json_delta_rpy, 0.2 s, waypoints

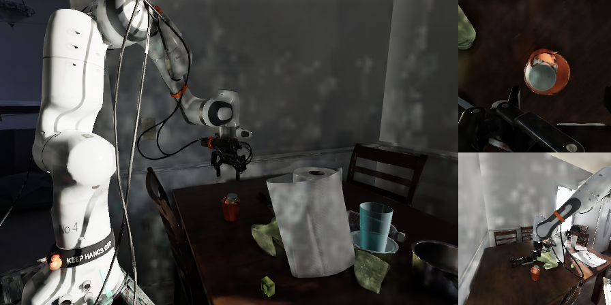R 538 62 184, -1 4 -100, -25 97 4, 88. Camera -129 -614 497, 69 69 -21, 70 -71 -2

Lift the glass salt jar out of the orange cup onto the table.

{"arm": {"position": {"x": 17.8, "y": 1.5, "z": -21.1}, "rotation": {"roll": -1.1, "pitch": -0.5, "yaw": -0.5}}}
